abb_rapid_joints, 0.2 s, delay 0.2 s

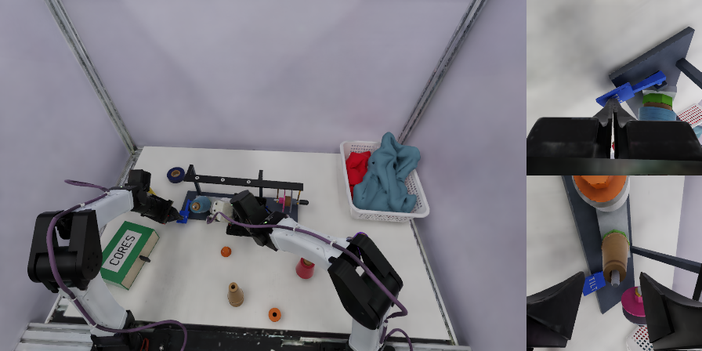R joints 47 106 73 -11 13 -45, 374 5 105, 64 37 -67, 76 -18 62, 73. L joints 5 105 65 -30 16 -63, 387 266 40, 36 -23 -90, 84 -35 42, 0. Camera -73 -54 849, 63 3 -77, 5 -100 0
T_ROB_R: MoveAbsJ [47.4,106.2,72.6,-10.5,12.7,-45.3], vmax, fine, tool0;
T_ROB_R: g_MoveTo 73.3;
T_ROB_L: MoveAbsJ [5.5,105.0,65.2,-29.9,15.7,-63.4], vmax, fine, tool0;
T_ROB_L: g_MoveTo 0.0;

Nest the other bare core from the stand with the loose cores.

T_ROB_R: MoveAbsJ [47.0,110.1,75.7,-8.4,11.1,-45.7], vmax, fine, tool0;
T_ROB_R: g_MoveTo 73.8;
